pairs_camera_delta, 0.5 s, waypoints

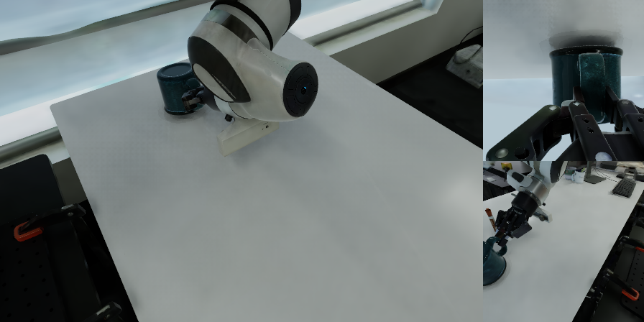R -98 -152 695, -51 -18 84, -81 44 -40, 25. Camera 506, 2 -66 -75

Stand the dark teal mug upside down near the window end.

position x=+2 y=+26 z=+13 rotation rx=-2.8 ry=+1.4 rz=-0.6 grip=-24
